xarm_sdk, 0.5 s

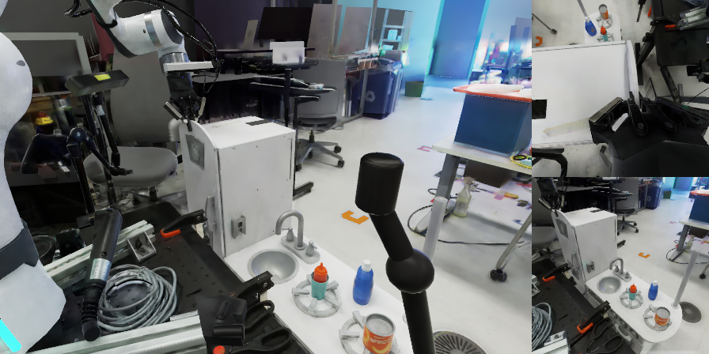R 466 454 412, 0 -43 -90, -100 0 0, 11. Camera 126 -460 677, 51 75 -42, 83 -56 0
arm.set_servo_cartesian([466.5, 453.7, 411.7, -179.7, -25.2, -90.2])
arm.set_gripper_position(111)

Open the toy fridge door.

arm.set_servo_cartesian([429.6, 457.6, 411.7, -180.0, -24.8, -109.7])
arm.set_gripper_position(0)
